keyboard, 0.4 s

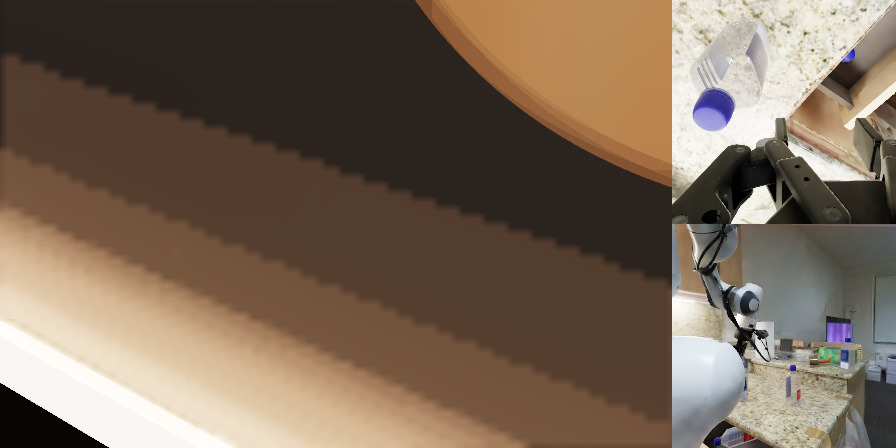R -79 543 681, -3 96 -28, 100 5 7, 53. Camera 741, 0 63 78, 100 0 0

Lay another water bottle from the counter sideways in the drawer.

> a35 r19 w17 k15 e4 l2 z7
